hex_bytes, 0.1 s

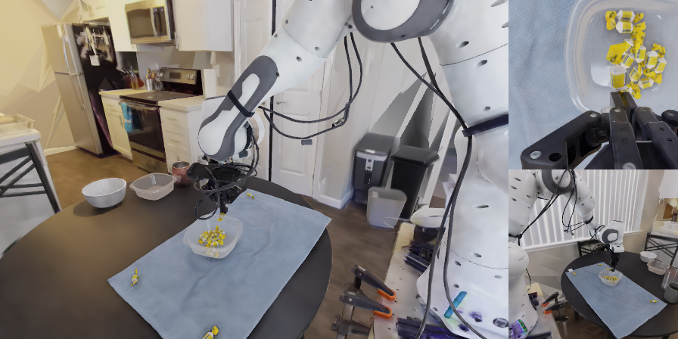R -96 442 697, 1 100 0, -97 1 26, 6. Camera 568, 0 40 92, 100 0 0

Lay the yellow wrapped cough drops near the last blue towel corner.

800800800800800800FEC
